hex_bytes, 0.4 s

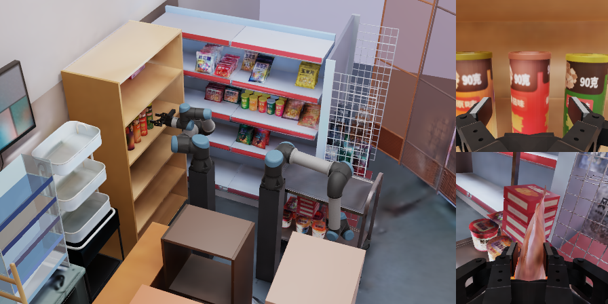R 735 2792 3025, -27 32 91, 93 -15 33, 28. L -528 2162 3397, -94 0 35, 35 0 94, 82. Camera 2003, 0 59 81, 100 0 0

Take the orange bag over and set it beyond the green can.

A1C56A653A377847DCAD0800800800800800800083
